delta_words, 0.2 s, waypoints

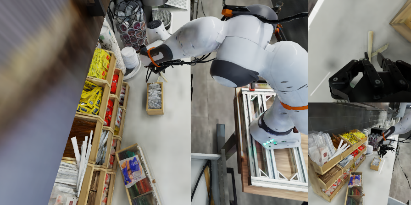R -62 891 664, 1 100 -2, -83 0 -56, 28. Camera 932, -11 88 46, 99 12 0

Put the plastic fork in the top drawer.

R left 4 down 11 away 7 tipaway 1 cw 1 tipleft 1
